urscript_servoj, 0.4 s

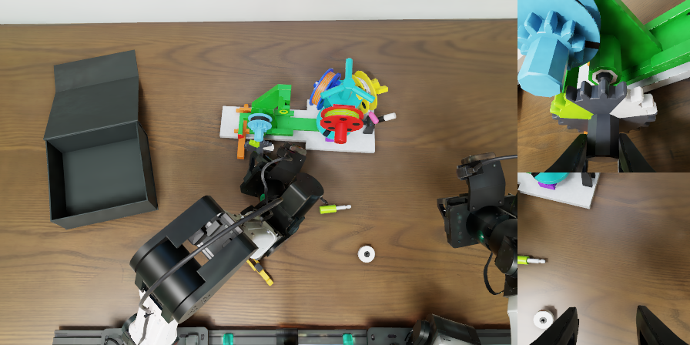R joints -16 51 50 -56 -16 -22, 233 -270 215, 57 11 -81, 19 -98 0, 36. L joints -48 116 45 27 -55 5, 374 55 56, 88 25 -40, -5 -79 -62, 18. Camera 42 40 915, 33 2 -94, 0 -100 -2
servoj([-0.2831, 0.8987, 0.8798, -0.9855, -0.2839, -0.3897]) # right
rq_move(156) # right
servoj([-0.8300, 2.0239, 0.7850, 0.4777, -0.9512, 0.0788]) # left
rq_move(206) # left

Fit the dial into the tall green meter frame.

rq_move(155) # right
servoj([-0.8023, 2.0450, 0.8165, 0.5055, -0.9306, 0.1108]) # left
rq_move(255) # left
